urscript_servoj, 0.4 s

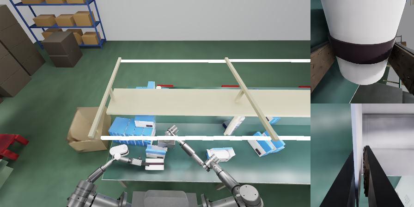R joints 152 -104 -107 -56 30 102 -130, 465 -38 108, 0 2 -100, 9 100 2, 3. L joints 80 88 -64 -87 -87 54 7, 331 138 66, -2 -88 -48, -29 -45 84, 67. Camera -63 32 1364, 66 2 -75, 2 -100 -1
servoj([2.6610, -1.8232, -1.8666, -0.9781, 0.5217, 1.7773, -2.2663]) # right
rq_move(246) # right
servoj([1.4046, 1.5297, -1.1189, -1.5220, -1.5200, 0.9374, 0.1291]) # left
rq_move(37) # left

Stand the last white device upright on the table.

rq_move(255) # right
servoj([1.6508, 1.5677, -1.1003, -1.7087, -1.3758, 0.7022, 0.5112]) # left
rq_move(70) # left
